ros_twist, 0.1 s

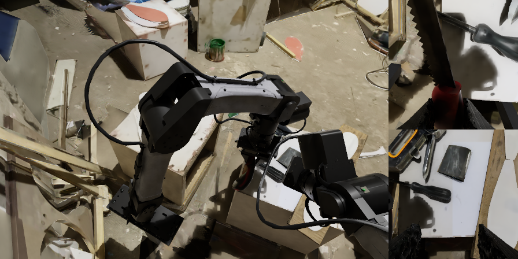R 225 -96 166, 58 10 -81, 7 -99 -8, 50. L 253 26 80, -11 -1 -99, 18 -98 -1, 25. Camera -124 4 704, 51 28 -81, 48 -87 0

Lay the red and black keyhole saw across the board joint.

right_twist: {linear: {x: 0.081, y: -0.152, z: -0.010}, angular: {x: -0.05, y: 0.12, z: 0.03}}
right_gripper: {position: 0.051}
left_twist: {linear: {x: -0.008, y: -0.037, z: 0.000}, angular: {x: 0.01, y: -0.01, z: -0.43}}
left_gripper: {position: 0.000}
